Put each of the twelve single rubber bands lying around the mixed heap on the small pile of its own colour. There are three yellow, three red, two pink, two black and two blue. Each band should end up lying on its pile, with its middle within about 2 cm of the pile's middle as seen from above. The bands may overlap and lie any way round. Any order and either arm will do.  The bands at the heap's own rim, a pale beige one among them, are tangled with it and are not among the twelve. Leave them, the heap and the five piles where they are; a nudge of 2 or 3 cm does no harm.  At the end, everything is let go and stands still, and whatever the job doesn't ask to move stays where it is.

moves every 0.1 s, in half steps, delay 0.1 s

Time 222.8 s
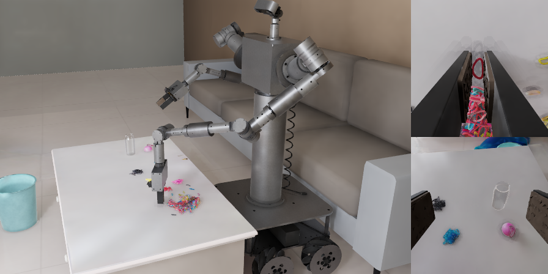C520 R437651792425560472467504594078e577630841 L451719651500600500507501600008e533623619

L501480498
L500488500
hold
hold
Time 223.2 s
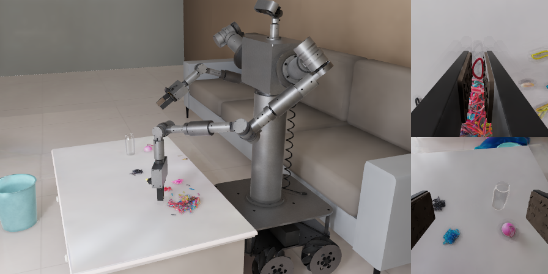C520 R437651792425560472467504594078e577630841 L451716651499600499507501600008e533623619

hold
L499502572502518505500e498502533
L508502713507554515500e503508592
L519498752510562519492e508508607
L516494638507532511492e507504556
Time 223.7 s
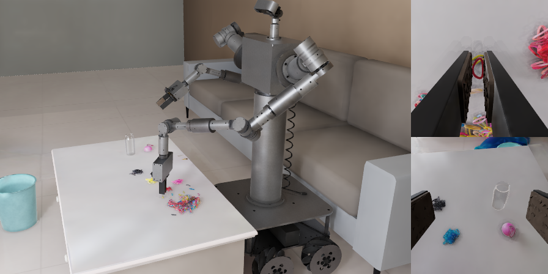C520 R437651792425560472467504594078e577630841 L452717676493600503529499596008e534624626

L505498527501506503492
hold
hold
hold
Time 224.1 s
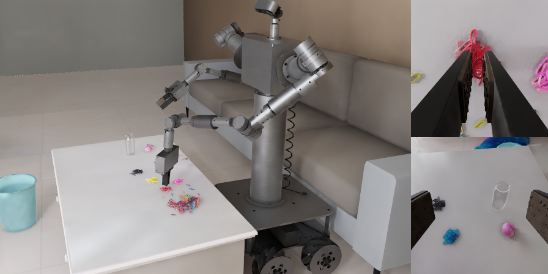C520 R437651792425560472467504594078e577630841 L453716687490599506537498593008e534624633

L500506500
L501512498
L501514498
L500510500
L500504500500500500514
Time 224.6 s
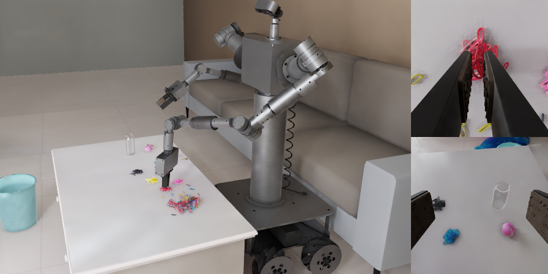C520 R437651792425560472467504594078e577630841 L452718686490599506536498593008e534625633

L500500500500500500511
hold
hold
hold
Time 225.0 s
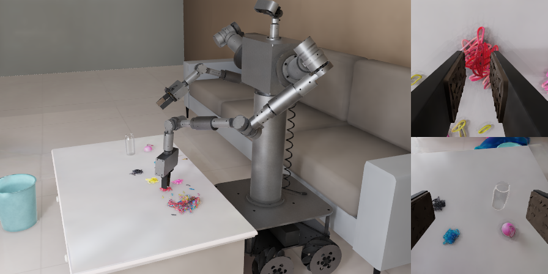C520 R437651792425560472467504594078e577630841 L453718686490599505536498593020e534625633

hold
L500492500
L500484500
L500480500
L500480500e491492484
L498480499e489490483
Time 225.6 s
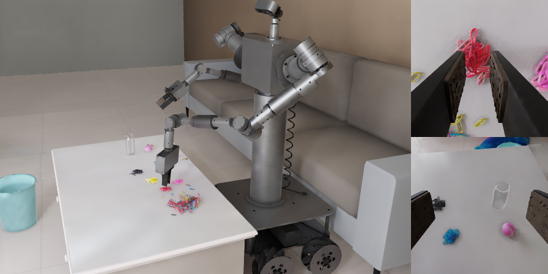C520 R437651792425560472467504594078e577630841 L453715687491599506537498593019e534624632

L499482497
L500488500
hold
hold
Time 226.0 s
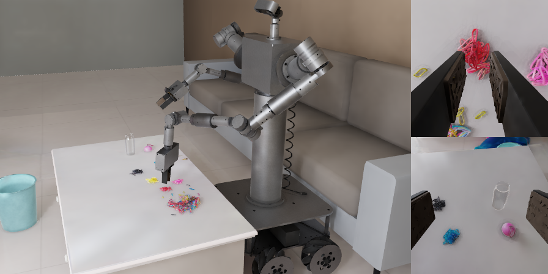C520 R437651792425560472467504594078e577630841 L453712687491599506537498593019e534624629

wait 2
L509508435499492496500e514514461
L537520281497474486500e557542374
L574524157492460482500e604554314
L557518267493472489500e575532381
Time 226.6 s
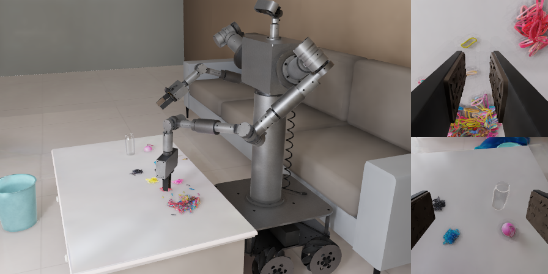C520 R437651792425560472467504594078e577630841 L458713659495600504526498597019e539628617

L547508358494484494500e555516431
L526498433497494497500e529506466
L512502466
hold
